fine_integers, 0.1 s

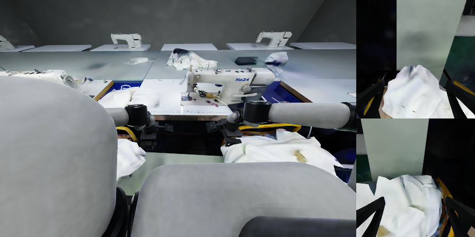R 342 -180 325, -1 0 -100, 100 1 -1, 89. L 336 193 317, -4 2 -100, -100 -4 4, 89. Base. Camera 63 59 773, 69 0 -73, -2 -100 -1
34201,-18015,32474,-22065,-22287,181,8876,33646,19332,31710,22525,-21652,-720,8904,0,0,0

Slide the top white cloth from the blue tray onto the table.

34200,-18015,32474,-22065,-22286,181,8876,33645,19332,31710,22525,-21652,-721,8904,978,-222,0
